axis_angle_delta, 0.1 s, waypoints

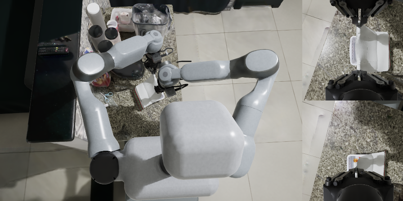R 399 -12 198, 13 5 -99, -33 94 0, 8. L 510 25 199, -13 -4 -99, -33 94 0, 8. Camera -24 58 1352, 31 -1 -95, -5 -100 -1

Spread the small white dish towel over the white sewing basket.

right position: 0.9 -3.2 -5.1; rotation: -0.03 0.02 1.00 0.8; gripper: 0.4
left position: 0.8 -3.1 -5.1; rotation: 0.17 -0.41 -0.90 0.1; gripper: 0.4
